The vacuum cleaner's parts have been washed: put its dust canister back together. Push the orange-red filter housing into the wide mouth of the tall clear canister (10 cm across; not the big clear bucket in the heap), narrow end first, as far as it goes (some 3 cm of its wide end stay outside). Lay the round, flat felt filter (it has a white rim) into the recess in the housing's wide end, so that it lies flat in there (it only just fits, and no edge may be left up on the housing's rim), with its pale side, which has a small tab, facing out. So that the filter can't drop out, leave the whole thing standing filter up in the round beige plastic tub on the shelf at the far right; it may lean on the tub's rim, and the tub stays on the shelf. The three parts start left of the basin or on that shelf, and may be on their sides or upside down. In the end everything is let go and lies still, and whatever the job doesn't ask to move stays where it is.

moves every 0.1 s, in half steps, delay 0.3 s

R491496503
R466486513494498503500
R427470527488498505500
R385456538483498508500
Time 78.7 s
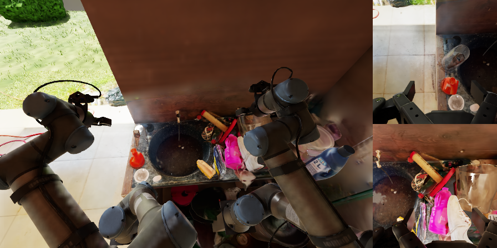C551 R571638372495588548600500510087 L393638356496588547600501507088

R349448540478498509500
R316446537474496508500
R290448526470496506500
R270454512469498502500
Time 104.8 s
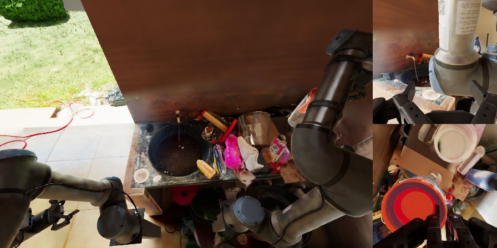C551 R684632378498600508551508415012 L369690285582500557557500418087

R606576470506510500490
R523522495
R499504501
hold
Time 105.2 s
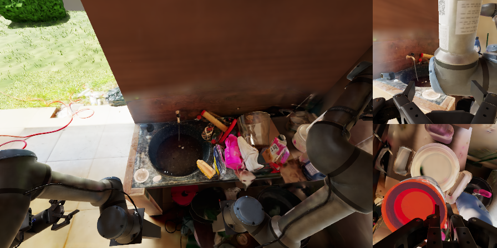C551 R711650373498599513543512410012 L369690285582500557557500418087

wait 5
R508522503
R522570506499502499490
R537630507499502496490
R540668501497502494490
R531664495497500494490
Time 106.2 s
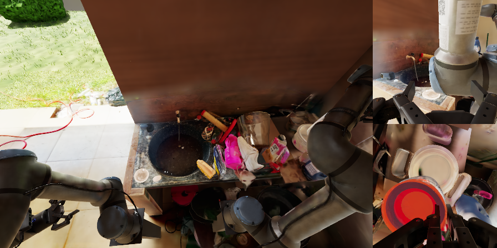C551 R712655374498599513542512410012 L369690285582500557557500418087

R520616492
R509554492
R504514496
hold
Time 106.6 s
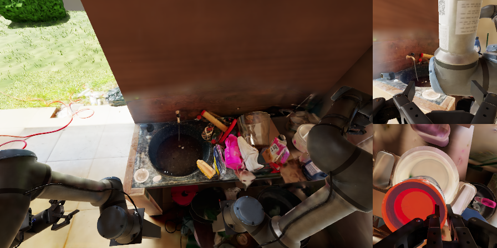C551 R718683374501599511542510410012 L369690285582500557557500418087

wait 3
R501502499
R500506500
R500508500
R500508500
R500504500
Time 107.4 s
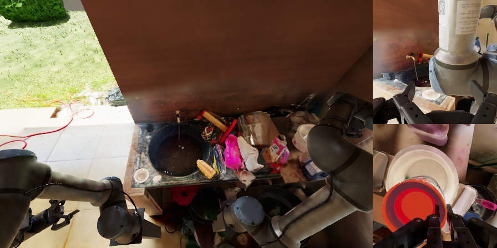C551 R718685373501599511542510410012 L369690285582500557557500418087

R500504500
R500506500
R500506500
R500504500
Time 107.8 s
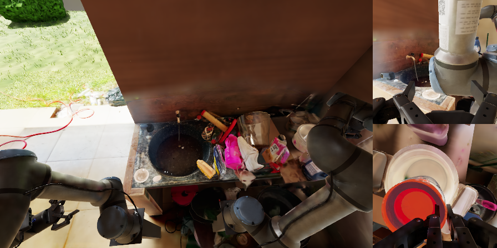C551 R718686373501599511542510410012 L369690285582500557557500418087

R500504500
R500504500
R500504500
R500504500
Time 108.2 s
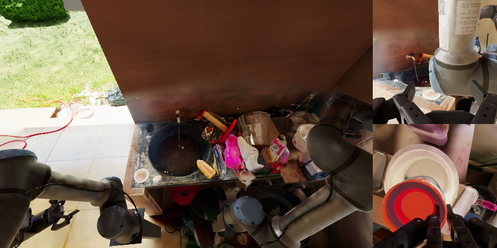C551 R719687373502599511542510410012 L369690285582500557557500418087

R500506500
R500506500
R497506500
R497508500
R497508500
R497508500
R497508500
R497510500
R497510500
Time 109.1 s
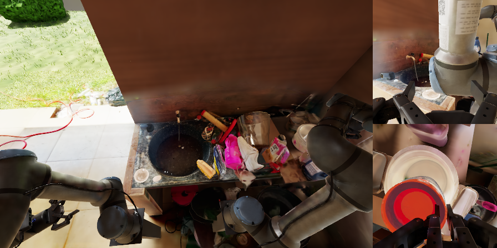C551 R719687373502599512542510410012 L369690285582500557557500418087

R497510500
R496510498
R496512498
R496512498
R496512498
R497512500
R497512500
R496512501
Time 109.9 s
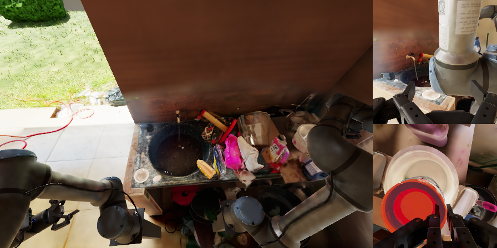C551 R719687373502599512542510410013 L369690285582500557557500418087

R494512500
R494514500
R494514500
R494514500
R494514500
R494514500
R494514500
R494514500
R494512500
R496512501
R496512501
R496512501
R494512500
R494512500
R494512500
R494512500
R496506501
R496500501
R496498501
R497496500
R499496501
hold
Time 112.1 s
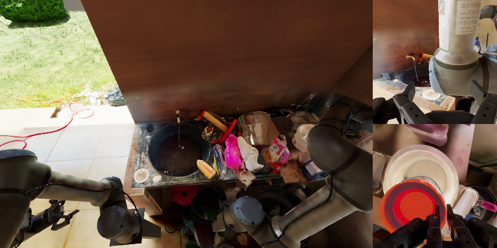C551 R719688373501599511542510410013 L369690285582500557557500418087

R499498501501500499518
R499498501501500499518
R499498501500500500518
R501496501500500500510
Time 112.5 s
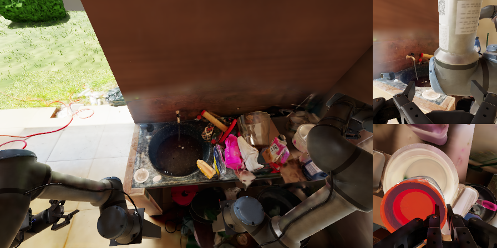C551 R719687373501599511542509410013 L369690285582500557557500418087

R500486500
R500478497
R499466496
R500464497
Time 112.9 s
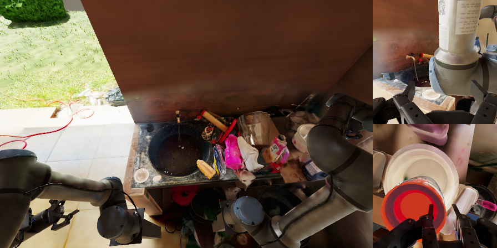C551 R719687373502599511542510410030 L369690285582500557557500418087

R500464494
R500466494
R500464494
R499466496
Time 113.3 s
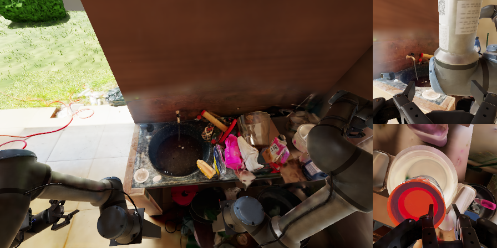C551 R718682373501599511542510410030 L369690285582500557557500418087

R500478497
R500488497
R501496499
hold
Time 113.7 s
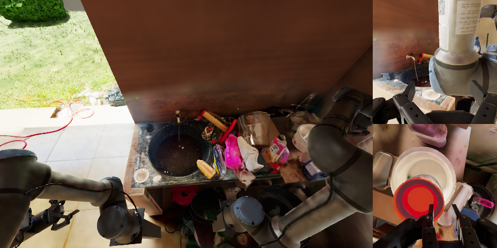C551 R718676372501599511542510410030 L369690285582500557557500418087

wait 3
R486490508500496500500
R442472532499480499500
R376444563497460497500
R307422584494436497500
R254404585494420497500
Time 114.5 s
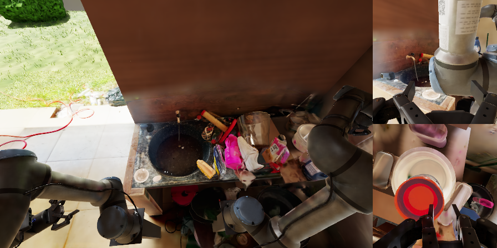C551 R715674374501599511545510411030 L369690285582500557557500418087

R210396567494404497500
R306434536497436497500
R294436511497430497500
R267436485496416496500
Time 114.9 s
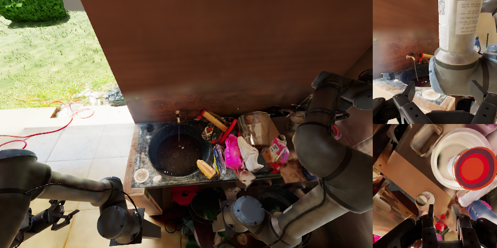C551 R674658388499600508581506442030 L369690285582500557557500418087

R293442483496426496500
R311454455496426496500
R306460429496416496500
R252452389496386496500
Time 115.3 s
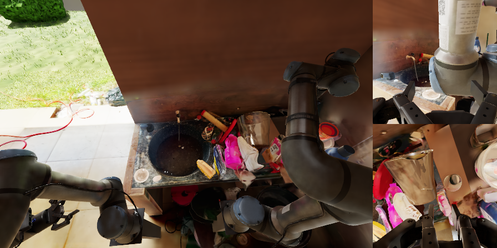C551 R633645388498600506599503487030 L369690285582500557557500418087

R302468378496396496500
R347484377496408496500
R391496391497424494500
R428502414499442496500
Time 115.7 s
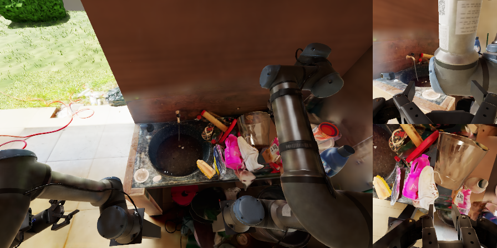C551 R598638371498600502590501544030 L369690285582500557557500418087

R461504446499464499500
R484504477497484500500
R496502496
R499502501
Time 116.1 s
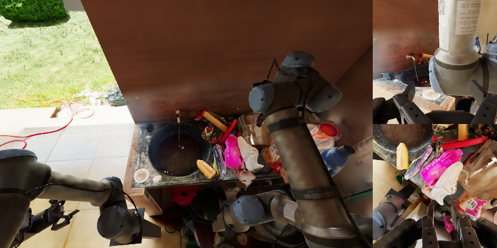C551 R582637355500600500566500575030 L369690285582500557557500418087

hold
hold
hold
R493506510500496500500
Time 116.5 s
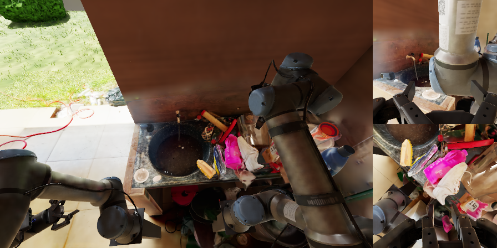C551 R581638354500600499564501576030 L369690285582500557557500418087

R468516536500482500500
R427532574500464500500
R382552608500446500500
R336574626500432500500
R287598627500418500500
R243620611500406500500
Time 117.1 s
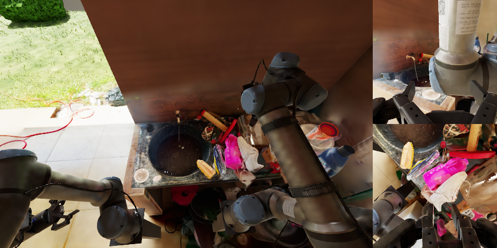C551 R570642365500600500549500587030 L369690285582500557557500418087

R325584564500438500500
R306596541500434500500
R262620520500422500500
R287608512500430500500
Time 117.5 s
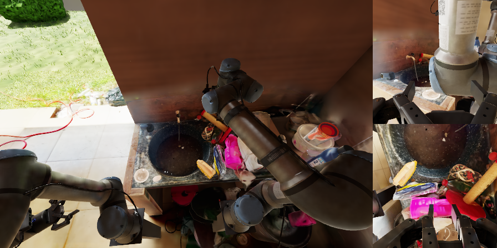C551 R530661385500600500499500600030 L369690285582500557557500418087

R291616481500432500500
R268638448500422500500
R292622447500430500500
R315620424500434500500
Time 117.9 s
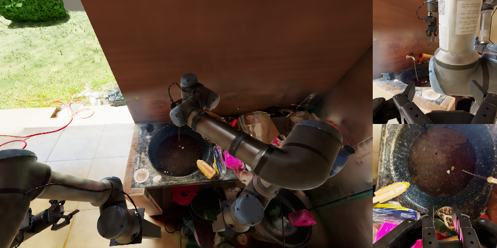C551 R496678388500600500462500592030 L369690285582500557557500418087

R311634397500430500500
R335620405501438499500
R366610398501446499500
R378610387500446500500
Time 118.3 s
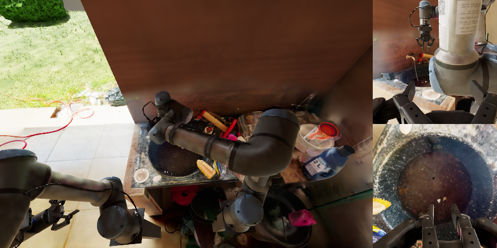C551 R454704373500600500422500562030 L369690285582500557557500418087

R355634353499434499500
R402602383499450499500
R443564424500470500500
R476528468501486501500
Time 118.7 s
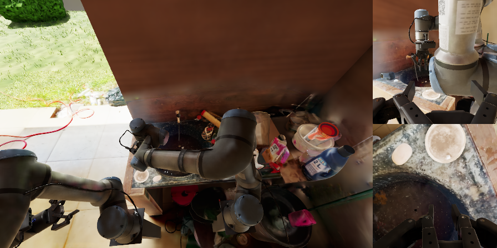C551 R429725352500600500405500530030 L369690285582500557557500418087

R496508493
hold
hold
hold
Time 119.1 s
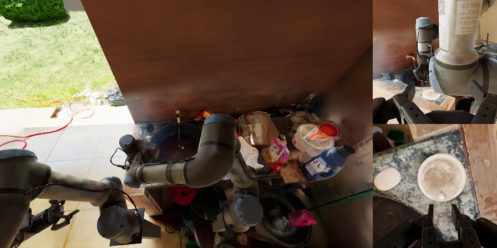C551 R422733343500600500402500517030 L369690285582500557557500418087

R497514494499502501500
R495540480500504506500
R495550474501504507500
R499534482
R499510496
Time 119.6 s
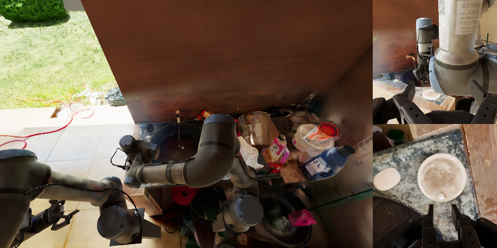C551 R422737341498600500402498518030 L369690285582500557557500418087

hold
hold
hold
hold
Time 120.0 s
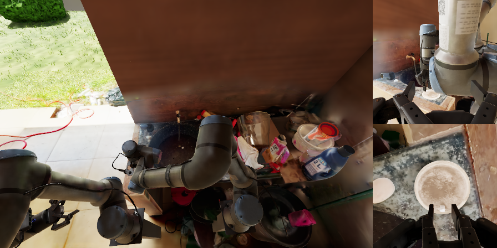C551 R422740340497600501402497519030 L369690285582500557557500418087

R500504500500500500490
R500510500500500500490
R499514501500500500490
R500514500
R500510500
R500504500
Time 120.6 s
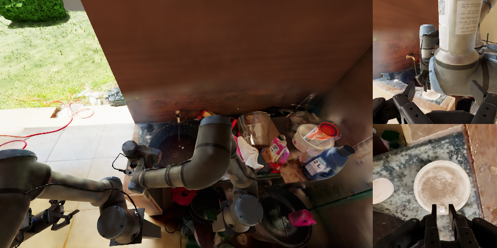C551 R421741340497600501402497519020 L369690285582500557557500418087

R501504501500500500480
R503502500500500500480
R503502500500500500480
R504504499499500499495
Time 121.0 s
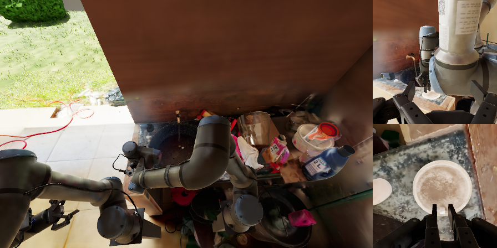C551 R421742340497600501402497519020 L369690285582500557557500418087

R503492500
R504480499
R503480500
R499472501
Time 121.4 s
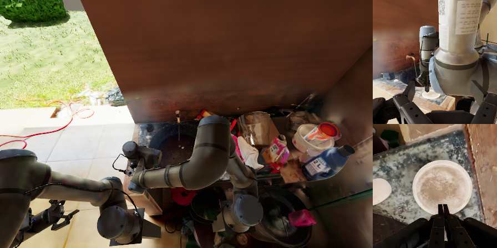C551 R421741340497600501402497519002 L369690285582500557557500418087

R499470501
R500472500
R500486500
R500496500
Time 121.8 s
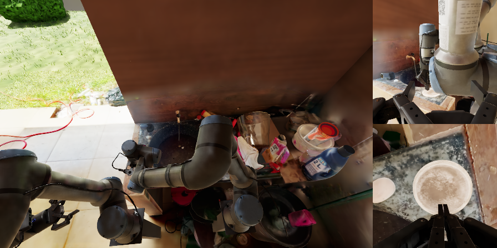C551 R422737340497600500402497519002 L369690285582500557557500418087

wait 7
R507490513500504500498
R528466542500516500498
R562428587499532499498
R603390628500550500498
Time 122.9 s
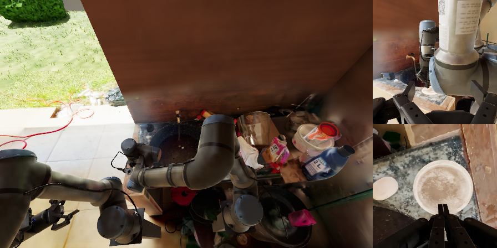C551 R422736340497600500402497519002 L369690285582500557557500418087

R646358657499564499498
R695334665500578500498
R638388607499552499498
R665380595500558500498
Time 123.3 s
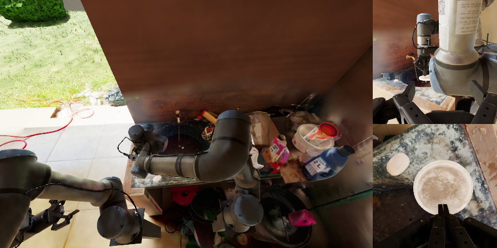C551 R439718360497600501411497545002 L369690285582500557557500418087

R713360591499570499498
R691374579500564500498
R705376550500564500498
R743368523499574499498
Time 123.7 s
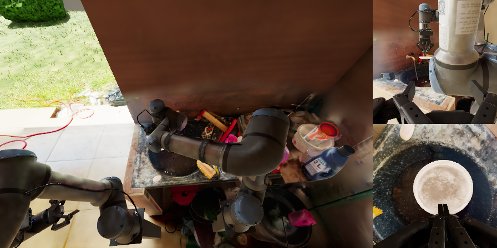C551 R473693381498600501437499578002 L369690285582500557557500418087

R717380519500566500498
R710390485500564500498
R727388450499570499498
R698402455499562499498
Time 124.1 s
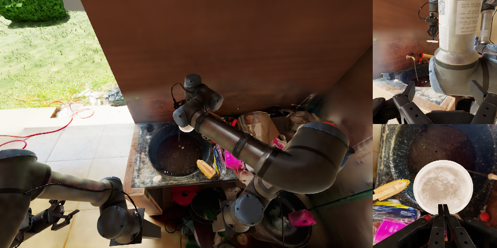C551 R514669388499600501477499597002 L369690285582500557557500418087

R672416433500556500498
R670422410500558500498
R710402370500576500498
R657426375497562500498
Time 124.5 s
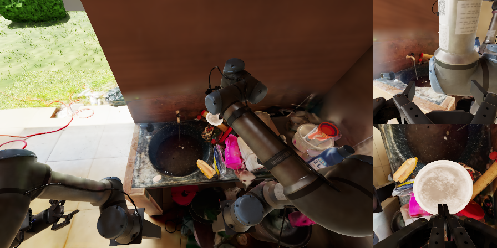C551 R545655380500600500510500599002 L369690285582500557557500418087

R610448398500546500498
R563470433500528500498
R525488471500512500498
R507498493
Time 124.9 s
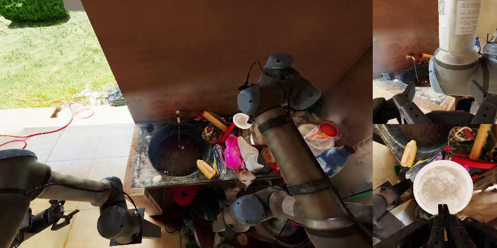C551 R578639358500600500550500587002 L369690285582500557557500418087

hold
hold
hold
R504500507500506500498
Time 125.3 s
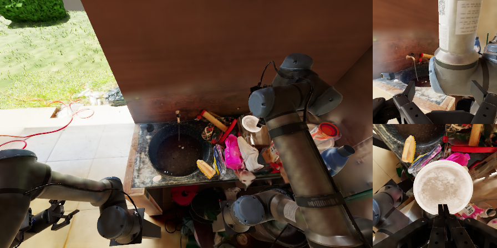C551 R581638354500600500554500584002 L369690285582500557557500418087

R519506526501520501498
R543512552503540503498
R574522576503560503498
R606532590504578504498
R641544596505592506498
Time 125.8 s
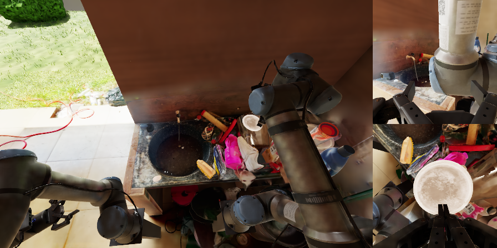C551 R585639358499600501563500578002 L369690285582500557557500418087

R679556593507600504498
R712566578507606504498
R739578554508610506498
R755586525508612509498
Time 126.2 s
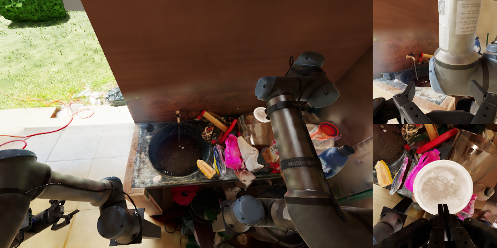C551 R608646375497600505594501533002 L369690285582500557557500418087

R759594494507606507498
R749592465508598506498
R724588444507588504498
R688576435507574504498
